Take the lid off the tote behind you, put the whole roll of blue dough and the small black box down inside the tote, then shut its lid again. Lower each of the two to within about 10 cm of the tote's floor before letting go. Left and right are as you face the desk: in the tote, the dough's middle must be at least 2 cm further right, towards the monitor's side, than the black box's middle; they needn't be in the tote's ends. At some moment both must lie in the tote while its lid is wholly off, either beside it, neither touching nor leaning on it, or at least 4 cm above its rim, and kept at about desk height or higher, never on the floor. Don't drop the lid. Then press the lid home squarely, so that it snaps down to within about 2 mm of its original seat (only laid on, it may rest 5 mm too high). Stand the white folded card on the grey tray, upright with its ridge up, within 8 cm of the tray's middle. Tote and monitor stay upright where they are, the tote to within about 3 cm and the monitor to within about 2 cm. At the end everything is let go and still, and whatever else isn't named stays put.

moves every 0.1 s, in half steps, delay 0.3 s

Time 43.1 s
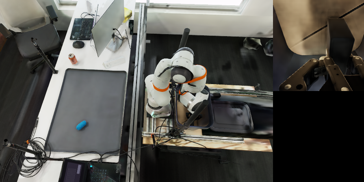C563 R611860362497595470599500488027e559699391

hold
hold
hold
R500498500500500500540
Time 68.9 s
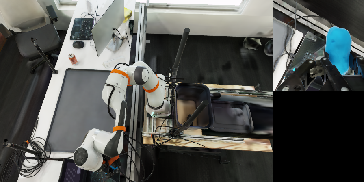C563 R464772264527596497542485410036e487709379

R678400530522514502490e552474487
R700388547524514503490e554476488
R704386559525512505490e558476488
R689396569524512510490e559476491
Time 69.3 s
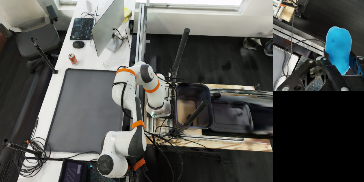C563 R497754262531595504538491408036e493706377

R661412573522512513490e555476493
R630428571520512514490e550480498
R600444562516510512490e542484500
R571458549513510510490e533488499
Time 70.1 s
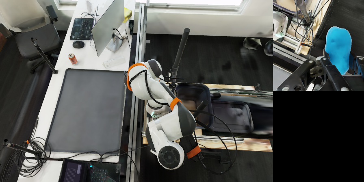C563 R546728282528594521536510407036e503701375

R498498499502508504490
R499498497502508504490
R499498497502508504490
R499500497502508504490
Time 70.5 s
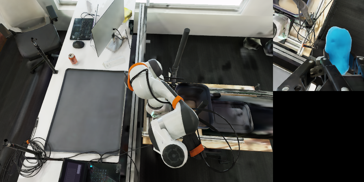C563 R547727283528594522535511407036e504701375

R499500497501506505490
R498502496
R499502497
hold
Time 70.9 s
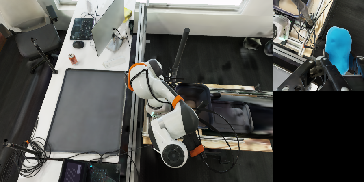C563 R548726283528594522533512406036e504701375

hold
hold
hold
hold
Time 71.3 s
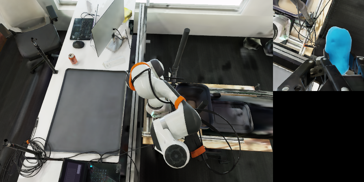C563 R548727283526594522531513406036e506700375

hold
R551506516501490503490e509498496
R682524569505472519490e547488491
R834558667506446541490e598478491
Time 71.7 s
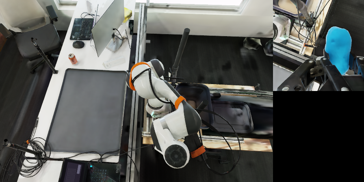C563 R548727283526594522531513406036e506700375

R793560652503456541490e592480494
R690554607498472534490e573484502
R700584671490462543490e587482517
R722610772486448547490e587486529
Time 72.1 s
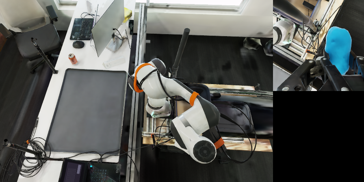C563 R574728295516594528544519412036e511699374

R685590744486454536490e560492524
R617564663484470523490e539494521
R582574663479470523490e537496527
R551564645484474516490e518498520
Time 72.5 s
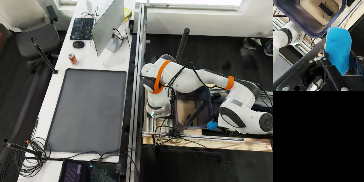C563 R609740326486595528557531424036e527696375

R535546617486478508490e498498511
R522524569487486502490
R508508519491494495490
R500498496493498491490
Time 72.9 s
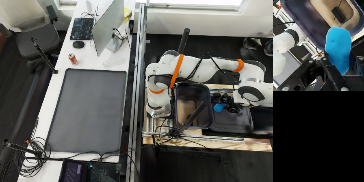C563 R623751353467593518563536432036e537695380

R500496493495498490490
R500496496495498490490
R500496500495498492490
R497498505499498495490
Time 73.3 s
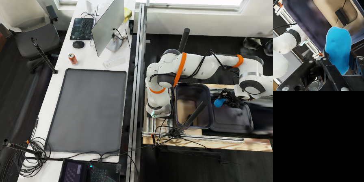C563 R625753359463592515564537433036e539695382

R498500508
R500502507
R501502503
hold
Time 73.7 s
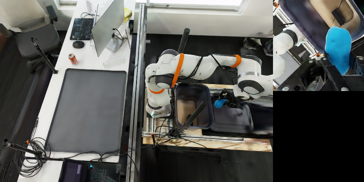C563 R625753358467593513566533433036e536695381

hold
hold
hold
hold
